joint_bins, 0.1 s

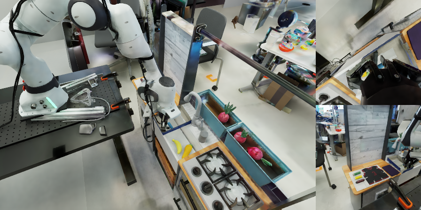R joints -15 58 -8 -106 24 164 -10, 519 -245 6, 0 0 -100, 52 85 0, 30. Camera 272 -754 811, 25 63 -74, 93 -38 0

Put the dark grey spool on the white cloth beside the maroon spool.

128 128 128 128 128 128 128 89
